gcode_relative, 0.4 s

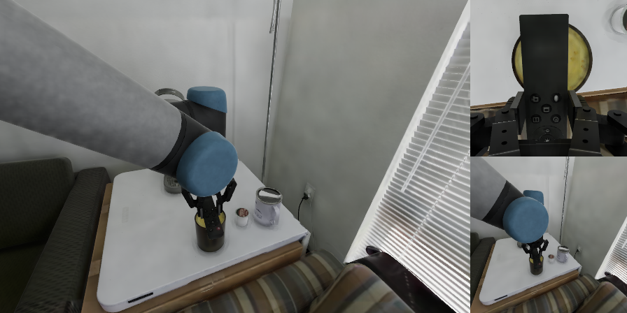R 644 -80 155, 0 0 -100, 77 -64 0, 35. Camera 337 -334 521, 76 46 -46, 54 -84 4

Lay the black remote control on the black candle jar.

G91 G1 X10.4 Y9.7 Z-5.3 A0.0 B0.0 C0.0 S0.0
